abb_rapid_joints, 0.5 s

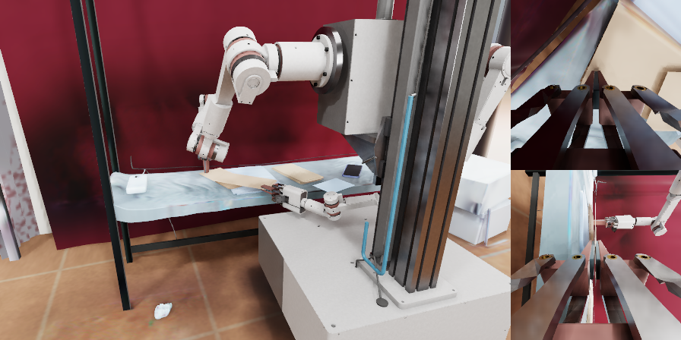R joints 94 -108 -154 -59 -112 39 22, 328 219 27, 87 50 0, 1 -1 100, 2. L joints -124 -78 112 -79 -22 106 17, 602 419 30, 1 0 -100, -60 -80 0, 0. Camera -807 569 530, 91 -25 -34, -26 -97 0
T_ROB_R: MoveAbsJ [93.8,-107.9,-154.1,-58.7,-111.8,38.7,22.3], vmax, fine, tool0;
T_ROB_R: g_MoveTo 1.9;
T_ROB_L: MoveAbsJ [-123.6,-78.3,112.2,-78.9,-22.4,105.9,17.4], vmax, fine, tool0;
T_ROB_L: g_MoveTo 0.0;

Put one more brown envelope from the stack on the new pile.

T_ROB_R: MoveAbsJ [86.4,-109.2,-146.0,-62.5,-114.2,52.7,16.9], vmax, fine, tool0;
T_ROB_R: g_MoveTo 0.0;
T_ROB_L: MoveAbsJ [-123.5,-78.4,112.3,-78.7,-22.2,105.9,17.3], vmax, fine, tool0;
